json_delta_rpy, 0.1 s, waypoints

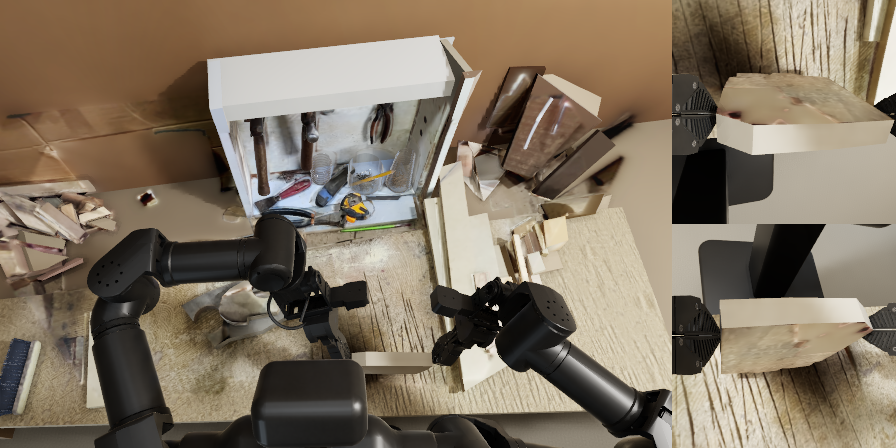R 214 -268 163, -26 38 -89, 95 -7 -31, 0. L 221 -66 156, -33 -33 -89, -94 6 33, 0. Camera -30 -35 1223, 48 -2 -88, -2 -100 1

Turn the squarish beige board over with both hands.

{"right": {"position": {"x": -6.6, "y": 5.2, "z": 1.3}, "rotation": {"roll": 1.0, "pitch": 5.7, "yaw": -0.3}}, "left": {"position": {"x": 2.7, "y": -9.5, "z": 6.0}, "rotation": {"roll": -1.3, "pitch": 4.7, "yaw": -0.6}}}
